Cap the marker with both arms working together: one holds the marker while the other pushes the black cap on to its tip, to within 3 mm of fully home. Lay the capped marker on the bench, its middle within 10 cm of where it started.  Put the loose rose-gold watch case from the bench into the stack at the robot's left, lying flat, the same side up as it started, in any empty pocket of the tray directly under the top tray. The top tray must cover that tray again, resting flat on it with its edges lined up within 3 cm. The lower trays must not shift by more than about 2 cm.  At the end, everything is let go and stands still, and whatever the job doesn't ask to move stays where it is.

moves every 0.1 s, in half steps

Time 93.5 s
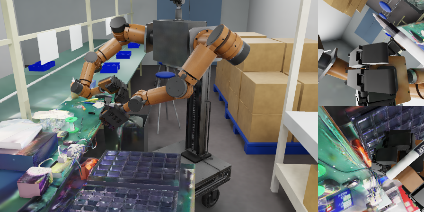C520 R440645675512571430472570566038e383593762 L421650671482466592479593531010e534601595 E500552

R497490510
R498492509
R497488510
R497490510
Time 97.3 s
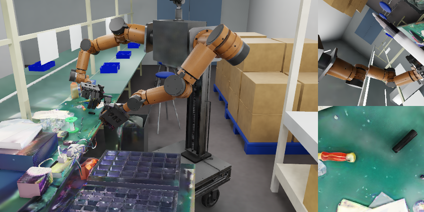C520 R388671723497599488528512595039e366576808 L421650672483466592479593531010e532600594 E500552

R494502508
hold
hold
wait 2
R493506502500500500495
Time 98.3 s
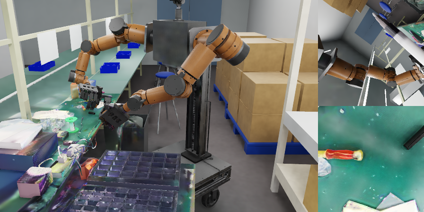C520 R385675725497599488528512595033e367578807 L421650672483466592479593531010e532600594 E500552

R489518504
R491520505
R494522505500498500500
R495522504
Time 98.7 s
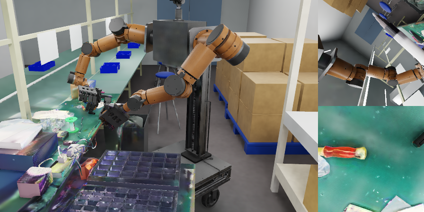C520 R382679726497599488528512595033e369583804 L421650672483466592479593531010e532600594 E500552

R495522504
R498522503
R500524500
R500518500
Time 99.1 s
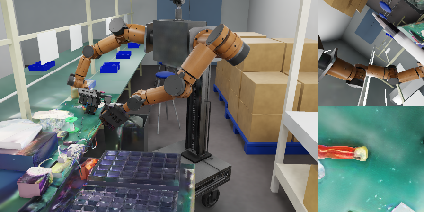C520 R382684726497599488528512595033e371587802 L421650672483466592479593531010e532600594 E500552

R502512501
R502508501
hold
R501502498500500500490
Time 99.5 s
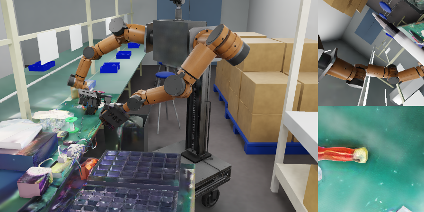C520 R382685726497599488528512595029e372589801 L421650672483466592479593531010e532600594 E500552

R500504497500500500490
R500504497
R500504497
hold
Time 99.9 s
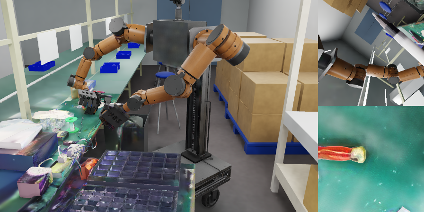C520 R382686726497599488528512595023e372590800 L421650672483466592479593531010e532600594 E500552

R500502500
R500502500500500500492
R500502500500500500492
R502502501500500500493
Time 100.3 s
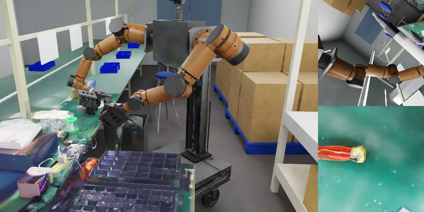C520 R382686726497599488528512595011e373590800 L421650672483466592479593531010e532600594 E500552

R502502501500500500495
hold
hold
R500490500
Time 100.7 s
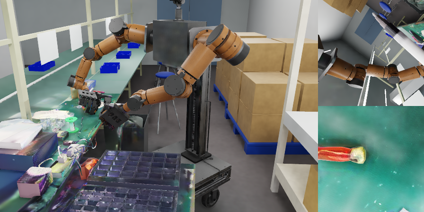C520 R382686726497599488528512595008e372590801 L421650672483466592479593531010e532600594 E500552

R500478500
R498474499
R497476500
R499478502
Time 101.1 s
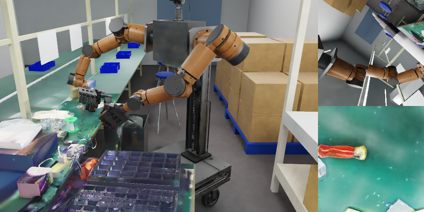C520 R382681726497599488528512595008e369584803 L421650672483466592479593531010e532600594 E500552

R500480500
R498478499
R498478499
R497478500
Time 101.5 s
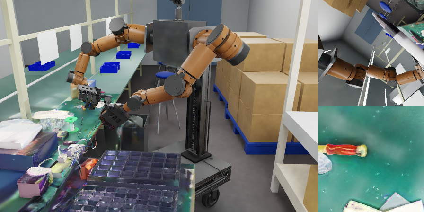C520 R382676726497599488528512595008e367580805 L421650672483466592479593531010e532600594 E500552

R499478502
R500478500
R498478499
R498478499
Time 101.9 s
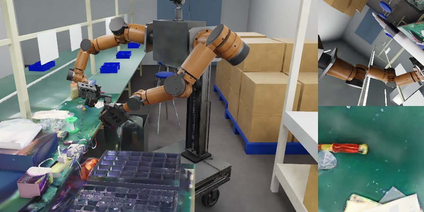C520 R382671726497599488528512595008e366576808 L421650672483466592479593531010e532600594 E500552

R500480500
R499488502
hold
hold
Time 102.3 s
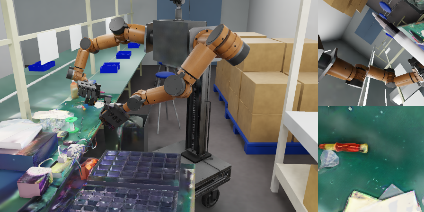C520 R382669726497599488528512595008e365574809 L421650672483466592479593531010e532600594 E500552

hold
R506500495500500497500e501504496
R521496483499502489500e503510492
R540490471497506478500e506518489
R560484458494510468500e508528483
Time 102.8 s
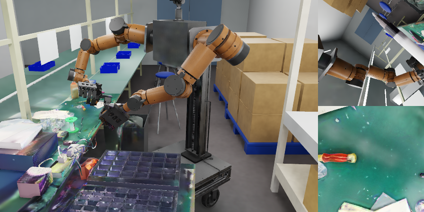C520 R388667721509599486533510594008e366577807 L421650672483466592479593531010e532600594 E500552

R576478447493512457500e512536479
R586472440493514447500e517542475
R590464436492518441500e522548474
R591456434495520435500e528550474
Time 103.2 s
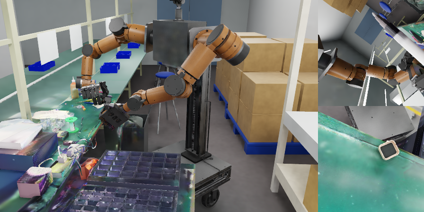C520 R407660707547585477546498589008e371586802 L421650672483466592479593531010e532600594 E500552

R591452434495520428500e534554473
R582450437493522424500e540560471
R572452439496524421500e548560471
R560458445497526419500e554560473
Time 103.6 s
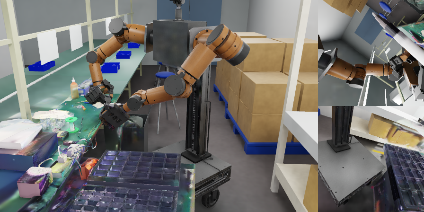C520 R423649693582543462553470580008e380599796 L421650672483466592479593531010e532600594 E500552

R548466454498528418500e560560475
R539480462500530419500e566556477
R530494470501532420500e569552480
R529510479504532422500e570546481
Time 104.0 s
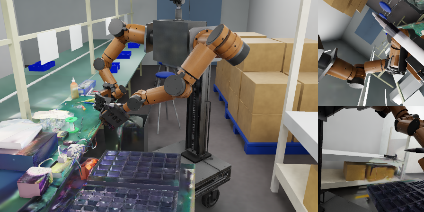C520 R430645686580489441542439567008e394610791 L421650672483466592479593531010e532600594 E500552

R526522490506532426500e569540485
R528532499507530435500e569534490
R531540509508528441500e566528490
R532542514510528445500e560522491
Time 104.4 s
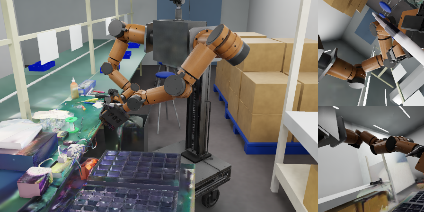C520 R435653686550460423520419555008e408617788 L421650672483466592479593531010e532600594 E500552

R533542516511524453500e555518494
R531536519509520462500e546514495
R529530518508516471500e538510497
R523524513506512479500e528506496
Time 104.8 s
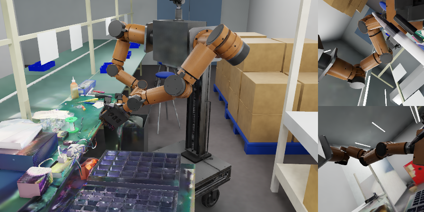C520 R441661690526455415505412548008e417620787 L421650672483466592479593531010e532600594 E500552

R514514508504506488500e517504498
R505504504e504502501
hold
hold
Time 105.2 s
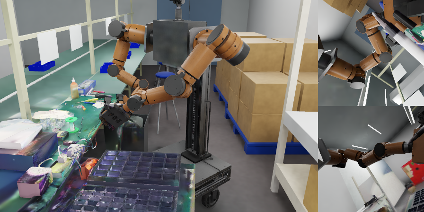C520 R442662691523455414502412547008e419621787 L421650672483466592479593531010e532600594 E500552

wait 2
R511498496
R520496490
R521494489
R520494490
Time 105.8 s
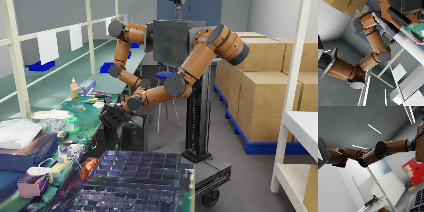C520 R445661689523455414502412547008e422621785 L421650672483466592479593531010e532600594 E500552

R521494489
R521494489501502498500
R521494489
R521494489
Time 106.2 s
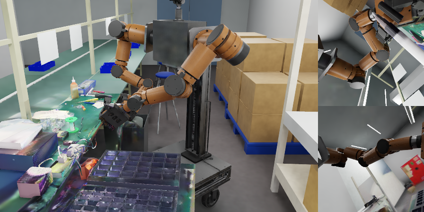C520 R450660686521455413502411546008e426621783 L421650672483466592479593531010e532600594 E500552

R519494489
R520494487
R520494487
R521492489
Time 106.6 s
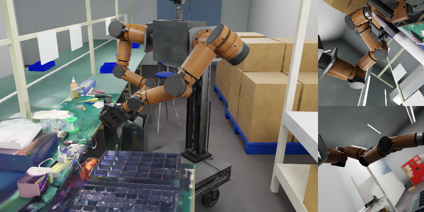C520 R454658684521455413502411546008e430621780 L421650672483466592479593531010e532600594 E500552

R520492487
R520492487
R511496493
R509496492
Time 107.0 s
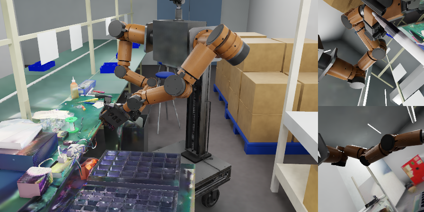C520 R458657682521455413502411546008e433621778 L421650672483466592479593531010e532600594 E500552

R513494490501502498500
R511496493
R509496492e503496482
R509494489e502496481
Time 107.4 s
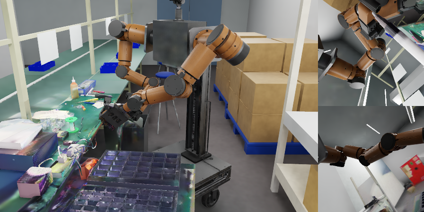C520 R460656680520456413502411546008e436621776 L421650672483466592479593531010e532600594 E500552

R510492487
R505496494
R505494491
R504492485
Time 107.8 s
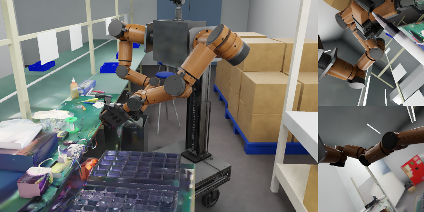C520 R461655677520456413502411546008e437620774 L421650672483466592479593531010e532600594 E500552

R499492489
R495496494
R494498495
R495498496
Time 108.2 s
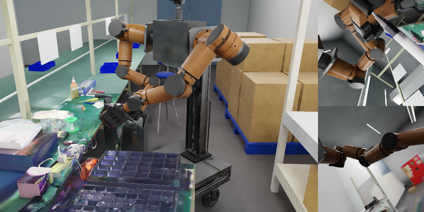C520 R460654676520455413502411546008e436620772 L421650672483466592479593531010e532600594 E500552

hold
R497500500e491496488
R496500499e490496487
R497498498
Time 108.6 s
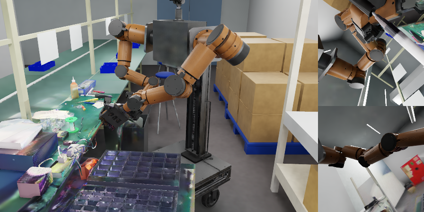C520 R460654676520455413502411546008e435619771 L421650672483466592479593531010e532600594 E500552

R496500499
R496500499
R496498499
R496500499
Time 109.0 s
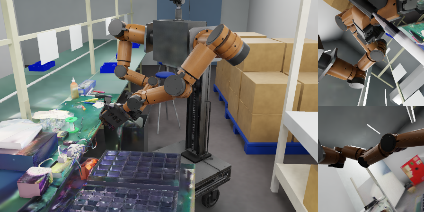C520 R459654676520456413502411546008e434619771 L421650672483466592479593531010e532600594 E500552

R496500499500500497500
R496498499
R494498498
R496500499
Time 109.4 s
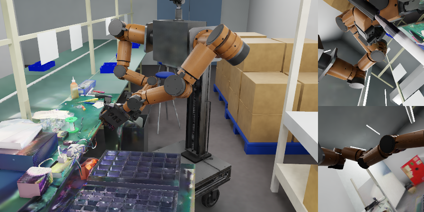C520 R458653675520455413501411546008e433619771 L421650672483466592479593531010e532600594 E500552

hold
Re495498491
Re495498491
hold
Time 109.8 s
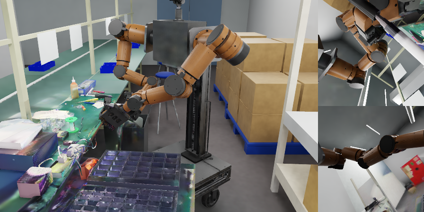C520 R458653675520455413501411546008e432619770 L421650672483466592479593531010e532600594 E500552

hold
hold
hold
hold
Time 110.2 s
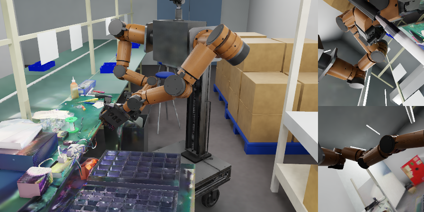C520 R458653675520455413501411546008e432619770 L421650672483466592479593531010e532600594 E500552

hold
hold
R496498499500500497500
R494496498
R491498498
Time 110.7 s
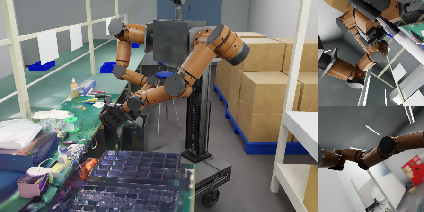C520 R457653675519455413500411546008e431619770 L421650672483466592479593531010e532600594 E500552

R491498498501500498500
R493498499
R493498499
R494498498
